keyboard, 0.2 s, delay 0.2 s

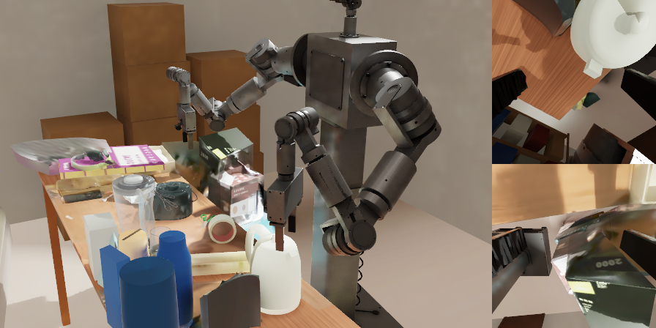R -259 726 2263, 2 100 2, -34 -1 94, 96. L 105 658 1245, 3 100 2, 37 -3 93, 96. Camera 911, 0 34 94, 100 0 0

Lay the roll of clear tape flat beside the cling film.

R> d4 r4 s32 k4 e2 l1 x45
